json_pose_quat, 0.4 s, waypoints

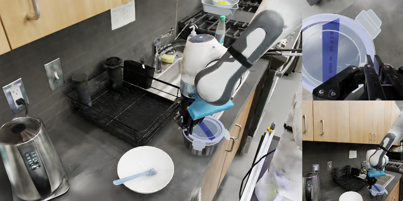R 324 -37 96, 0 2 -100, 58 82 2, 10. Camera 107 600 726, 40 -69 -60, -87 -50 0
{"arm": {"position": [0.324, -0.037, 0.096], "rotation": [0.004, -0.303, -0.953, -0.010], "gripper": 0.010}}

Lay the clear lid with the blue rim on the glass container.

{"arm": {"position": [0.326, -0.032, 0.091], "rotation": [-0.001, -0.304, -0.952, -0.014], "gripper": 0.000}}
